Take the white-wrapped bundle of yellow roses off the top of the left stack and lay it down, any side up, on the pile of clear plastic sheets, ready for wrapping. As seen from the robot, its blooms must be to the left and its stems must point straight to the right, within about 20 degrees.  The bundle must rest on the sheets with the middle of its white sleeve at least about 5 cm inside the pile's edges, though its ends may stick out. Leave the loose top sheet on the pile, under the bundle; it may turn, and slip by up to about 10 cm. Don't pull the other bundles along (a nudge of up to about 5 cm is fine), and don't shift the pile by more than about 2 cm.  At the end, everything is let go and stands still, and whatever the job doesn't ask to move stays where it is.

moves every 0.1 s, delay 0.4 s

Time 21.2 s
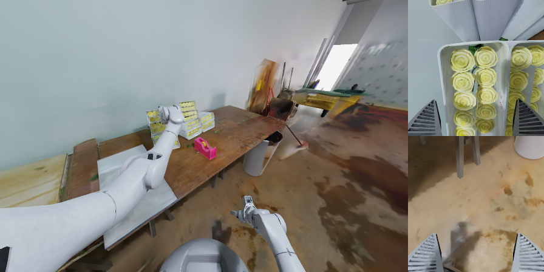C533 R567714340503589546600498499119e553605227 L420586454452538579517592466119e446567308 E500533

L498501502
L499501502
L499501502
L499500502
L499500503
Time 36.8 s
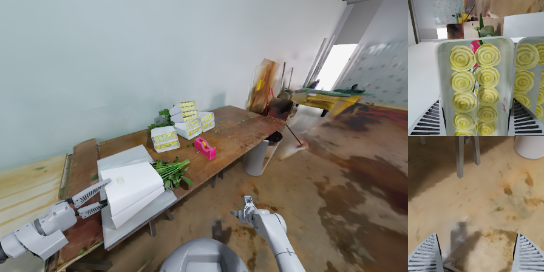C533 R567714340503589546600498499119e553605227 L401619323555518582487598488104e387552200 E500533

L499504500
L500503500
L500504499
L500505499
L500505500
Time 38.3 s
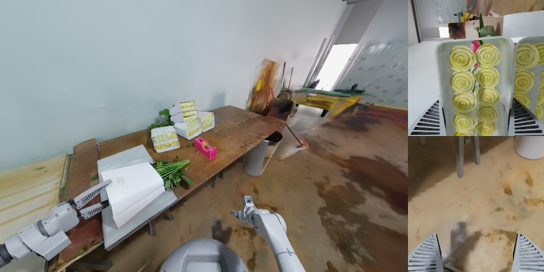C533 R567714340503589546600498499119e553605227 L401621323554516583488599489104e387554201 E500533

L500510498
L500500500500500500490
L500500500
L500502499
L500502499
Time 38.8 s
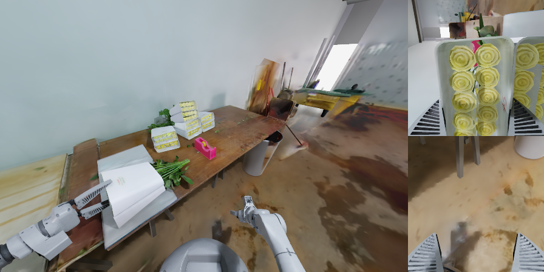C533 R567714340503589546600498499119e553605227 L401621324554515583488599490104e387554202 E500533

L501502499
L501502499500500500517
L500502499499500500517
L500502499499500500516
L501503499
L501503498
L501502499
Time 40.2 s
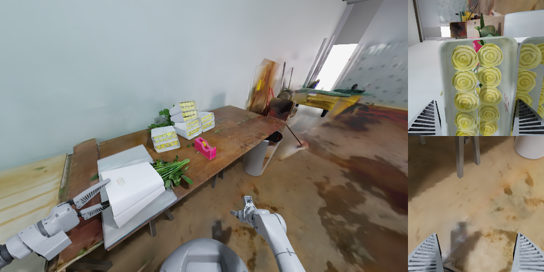C533 R567714340503589546600498499119e553605227 L400620323554514583489599490119e387554201 E500533

L493500487
L489489482
L485477475
L487467474
L490460477
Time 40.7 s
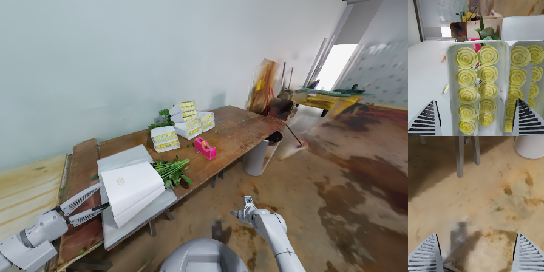C533 R567714340503589546600498499119e553605227 L396619317554514583489599490119e386551200 E500533

L496475486
L501497492
L501501498
hold
hold
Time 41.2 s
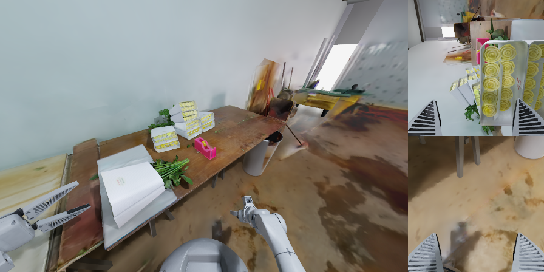C533 R567714340503589546600498499119e553605227 L390604308554514583488599491119e387541194 E500533

hold
hold
hold
hold
hold
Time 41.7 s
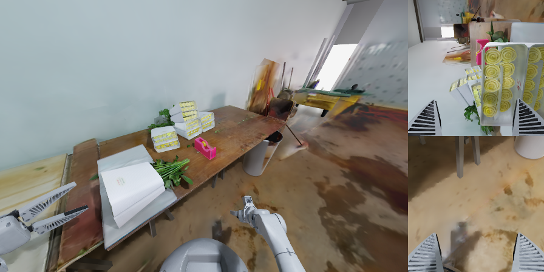C533 R567714340503589546600498499119e553605227 L390603307554515583488599490119e387540193 E500533

hold
hold
hold
hold
hold
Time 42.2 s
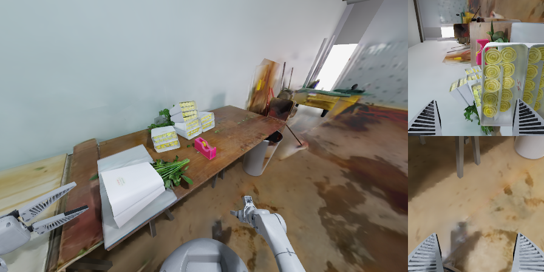C533 R567714340503589546600498499119e553605227 L390603307554515583489599490119e387540193 E500533

done
